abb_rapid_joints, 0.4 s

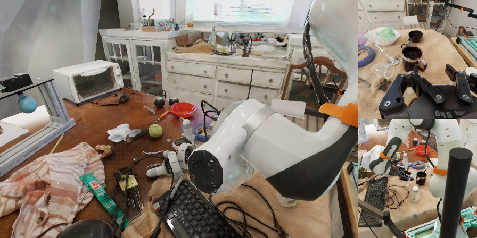R joints 0 27 33 -124 -49 87 -20, 397 54 119, -16 -86 -48, -99 15 6, 67. Camera 380 533 506, 46 -72 -52, -85 -53 -1
MoveAbsJ [0.2,26.7,33.1,-123.9,-49.0,86.6,-20.2], vmax, fine, tool0;
g_MoveTo 67.2;

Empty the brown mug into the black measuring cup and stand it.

MoveAbsJ [-3.6,17.6,34.3,-134.7,-56.7,99.6,-24.7], vmax, fine, tool0;
g_MoveTo 66.4;
